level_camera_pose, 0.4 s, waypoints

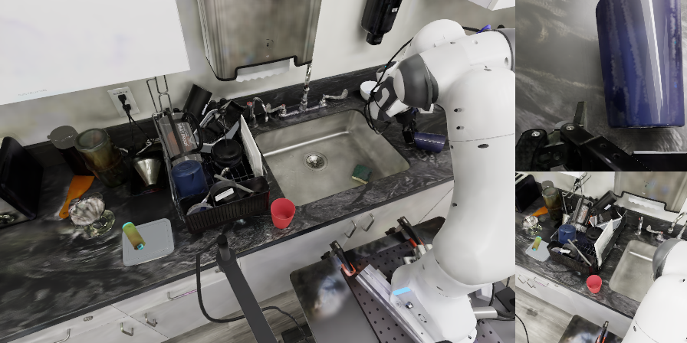R 641 781 794, 57 79 -23, -39 2 -92, 88. Camera 810, 0 78 63, 100 0 0
R660695449557579477461502408088

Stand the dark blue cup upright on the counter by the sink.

R667694445510599496462500407088
